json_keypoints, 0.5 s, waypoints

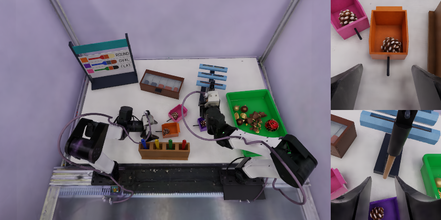R 326 -159 156, 97 0 -23, 3 -99 12, 38. L 237 99 47, 13 -93 -35, -99 -14 0, 81. Camera -157 29 973, 48 2 -88, 0 -100 -3
{"right": {"points": [209.3, -159.2, 183.3, 325.1, -129.9, 152.5, 327.0, -187.3, 159.4]}, "left": {"points": [221.5, 210.6, 89.9, 186.5, 92.6, 47.2, 287.0, 106.3, 47.5]}}

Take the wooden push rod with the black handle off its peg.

{"right": {"points": [219.2, -142.3, 187.2, 342.5, -138.3, 181.9, 330.5, -195.7, 182.3]}, "left": {"points": [221.9, 208.6, 90.0, 184.1, 91.1, 48.0, 285.3, 103.0, 47.3]}}
